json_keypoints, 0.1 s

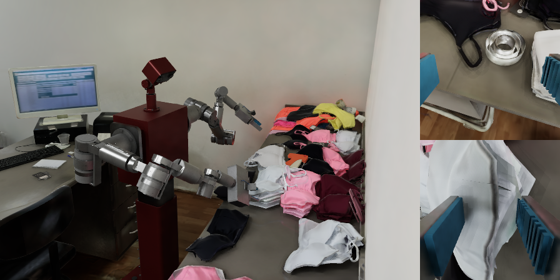R 396 122 82, 22 79 -58, 36 -62 -70, 40. L 105 800 134, 69 35 -63, 46 -89 0, 74. Base. Camera 990 -1217 848, -48 80 -34, 86 52 0
{"right": {"points": [369.1, 27.5, 150.7, 385.1, 140.2, 102.5, 406.7, 103.3, 60.5]}, "left": {"points": [21.6, 757.2, 210.1, 126.1, 758.0, 134.7, 82.9, 841.5, 134.3]}, "base": [0.0, 0.0, 0.000]}

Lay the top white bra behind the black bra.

{"right": {"points": [370.6, 26.6, 150.3, 393.8, 127.1, 88.1, 401.0, 114.7, 74.1]}, "left": {"points": [21.5, 757.3, 210.0, 126.0, 758.1, 134.6, 82.9, 841.5, 134.2]}, "base": [0.0, 0.0, -0.001]}
